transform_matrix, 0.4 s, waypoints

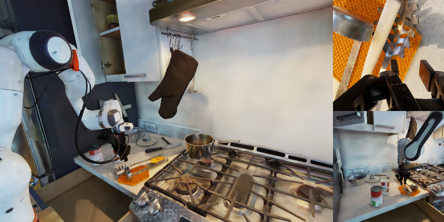R 493 174 83, 2 -7 -100, -5 100 -7, 32. Camera 0 -563 563, 76 61 -25, 61 -79 -8
matrix: -0.998 -0.051 0.024 0.493 -0.053 0.996 -0.073 0.174 -0.020 -0.074 -0.997 0.083; gripper: 0.032

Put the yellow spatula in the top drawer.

matrix: -0.971 0.239 -0.005 0.568 0.239 0.971 0.002 0.102 0.006 0.000 -1.000 0.094
